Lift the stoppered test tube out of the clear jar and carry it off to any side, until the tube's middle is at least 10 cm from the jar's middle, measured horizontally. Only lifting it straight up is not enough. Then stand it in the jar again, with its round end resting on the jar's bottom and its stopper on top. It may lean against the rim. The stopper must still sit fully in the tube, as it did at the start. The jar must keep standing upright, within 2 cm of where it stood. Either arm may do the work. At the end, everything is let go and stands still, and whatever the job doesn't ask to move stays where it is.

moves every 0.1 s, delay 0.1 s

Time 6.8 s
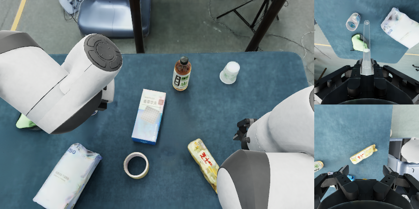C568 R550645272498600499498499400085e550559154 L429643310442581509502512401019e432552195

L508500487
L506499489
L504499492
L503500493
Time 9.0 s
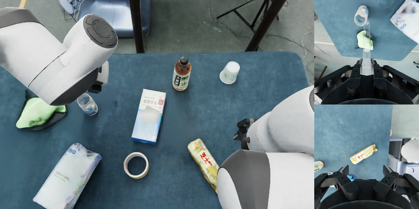C568 R550645272498600499498499400085e550559154 L422646325439579507501510401019e430555211

L492523520
L497529513
L501532507
L504533502
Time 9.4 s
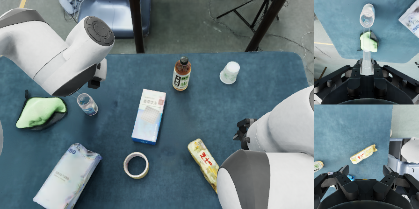C568 R550645272498600499498499400085e550559154 L419657331439579507501510400019e429559221

L504533502
L502527503
L502523503
L502519503
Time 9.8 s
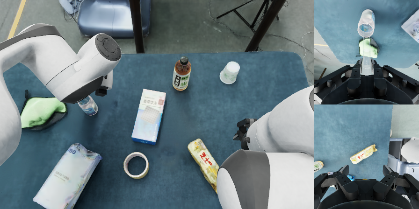C568 R550645272498600499498499400085e550559154 L421669332439579507501510400019e429562227

L503520502
L502518502
L501511502
L501508502
